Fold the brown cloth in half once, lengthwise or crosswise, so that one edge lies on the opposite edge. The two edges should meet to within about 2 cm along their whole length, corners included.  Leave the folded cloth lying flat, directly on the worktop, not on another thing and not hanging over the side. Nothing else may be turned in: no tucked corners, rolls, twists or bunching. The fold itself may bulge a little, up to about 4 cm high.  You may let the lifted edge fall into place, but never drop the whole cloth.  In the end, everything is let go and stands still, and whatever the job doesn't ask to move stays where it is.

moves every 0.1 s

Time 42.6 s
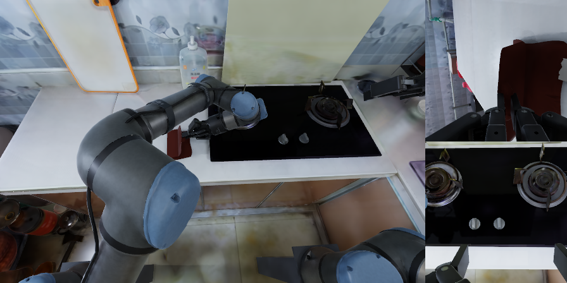C558 R605583335497588548600499507088 L474660354409541490541591503009

L503503501500500504492
hold
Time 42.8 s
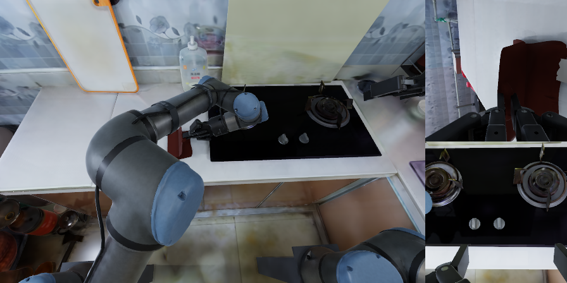C558 R605583335497588548600499507088 L475660354409539490539592503009

hold
hold
hold
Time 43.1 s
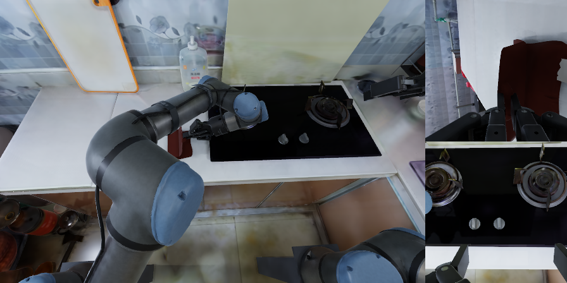C558 R605583335497588548600499507088 L475660354409539490539592503009

L502500501500500500521
L505500501500500500521
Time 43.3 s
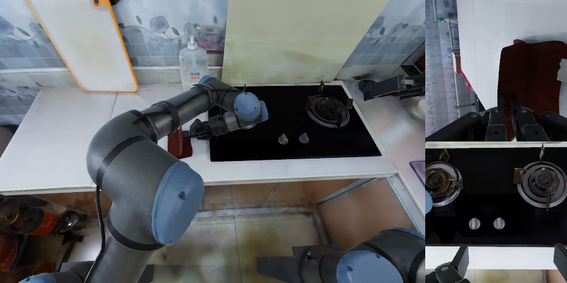C558 R605583335497588548600499507088 L475660355409539490539592503014

L510500501500500499521
L515499501500500498512
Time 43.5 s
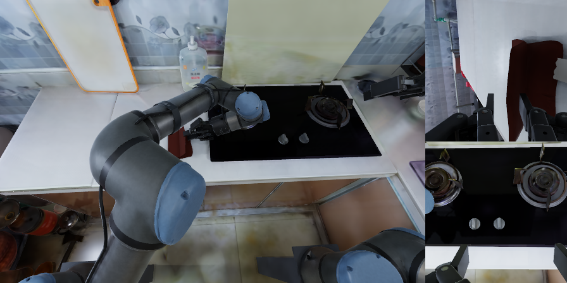C558 R605583335497588548600499507088 L477660355409540490540592503030

L519489501501500492500
L521480502502501487500
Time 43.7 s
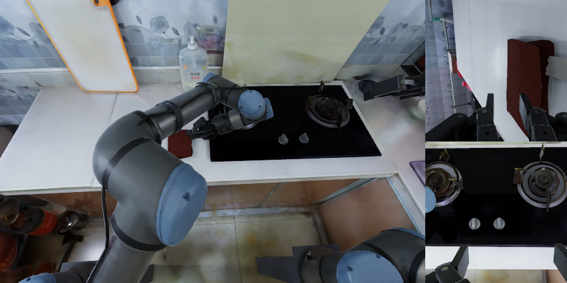C558 R605583335497588548600499507088 L480659355411545490544590503030

L518461501503501481500
L514448501503500478500
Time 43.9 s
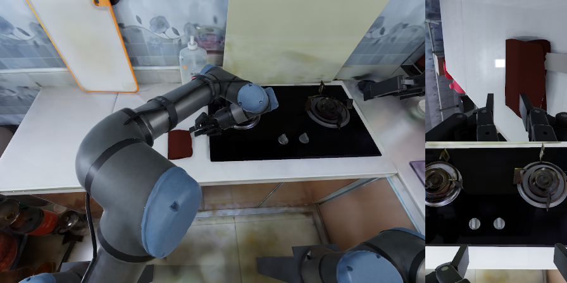C558 R605583335497588548600499507088 L484652355417555491555583504030

L507446500502500479500
L503453501502500481500
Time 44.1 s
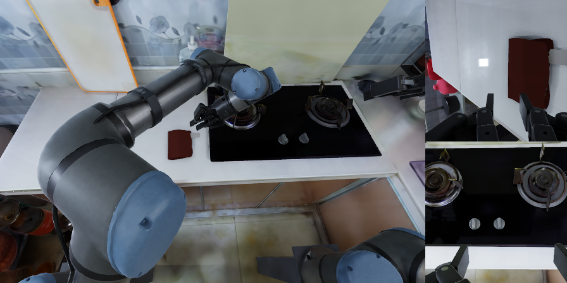C558 R605583335497588548600499507088 L485642355425566492566575506030

L500473500501500489500
L500487500501500495500
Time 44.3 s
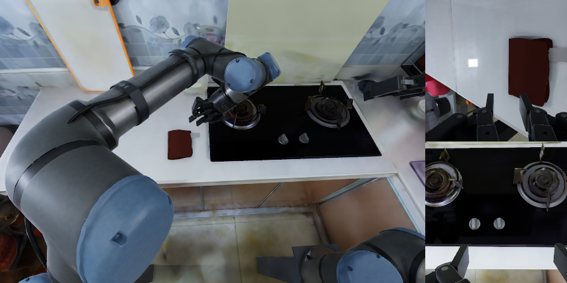C558 R605583335497588548600499507088 L485637356430571492571570506030

hold
hold
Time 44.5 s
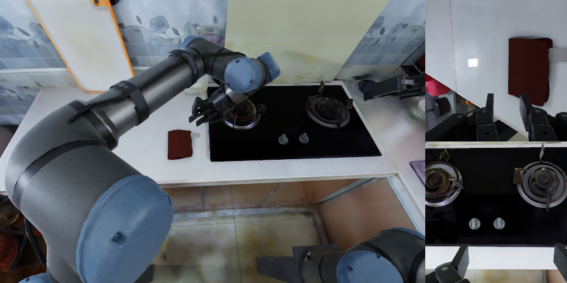C558 R605583335497588548600499507088 L485637356430571492571570506030

hold
hold
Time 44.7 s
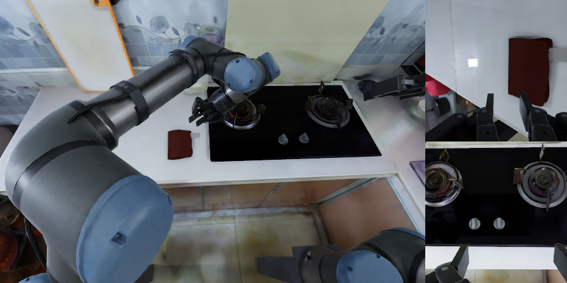C558 R605583335497588548600499507088 L485637355430571492571570506030

hold
hold
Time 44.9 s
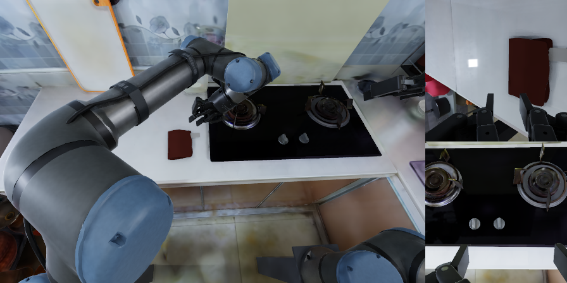C558 R605583335497588548600499507088 L485637355430571492571570506030

hold
hold
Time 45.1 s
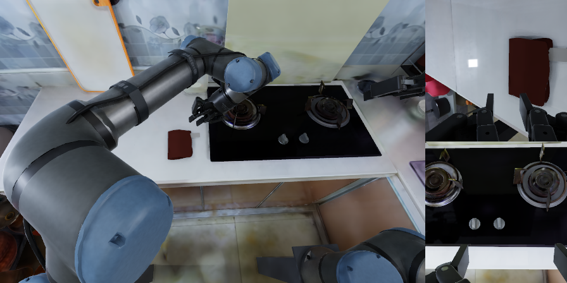C558 R605583335497588548600499507088 L485637355430571492571570506030

hold
hold
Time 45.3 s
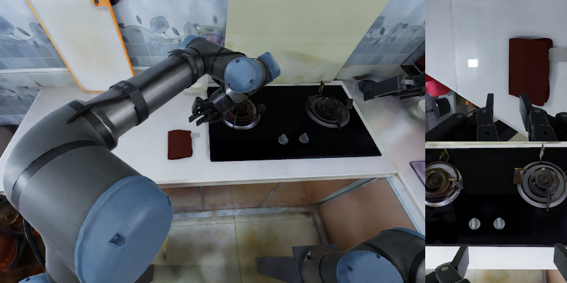C558 R605583335497588548600499507088 L485637355430571492571570506030

hold
hold
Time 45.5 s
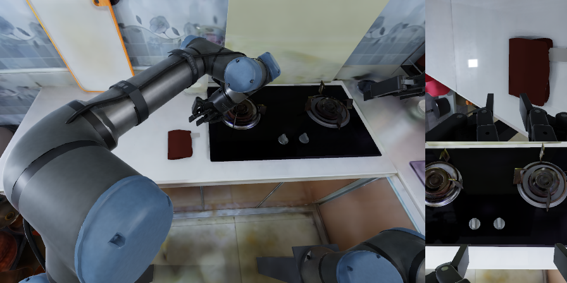C558 R605583335497588548600499507088 L485637355430571492571570506030

done
